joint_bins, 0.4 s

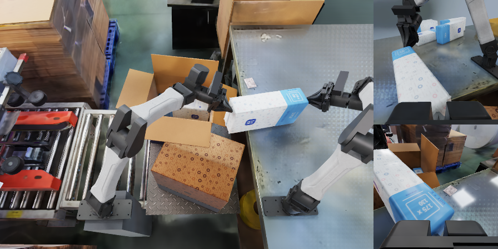R joints -36 115 93 -70 -66 -98, 392 -461 458, 52 75 -41, 84 -53 10, 0. L joints -41 132 110 -8 62 32, 343 -136 470, -27 -93 -25, -95 30 -8, 0. Camera -122 46 1212, 48 -1 -88, -2 -100 0

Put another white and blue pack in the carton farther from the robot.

141 111 125 121 136 142 0 139 118 120 102 141 122 0
